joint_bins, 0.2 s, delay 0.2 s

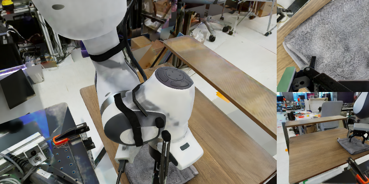R joints -4 36 -3 -131 6 168 26, 498 -61 16, -1 0 -100, 61 80 0, 88. Camera 311 -306 589, 33 67 -66, 90 -44 0

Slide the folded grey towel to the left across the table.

140 130 127 132 130 125 137 254
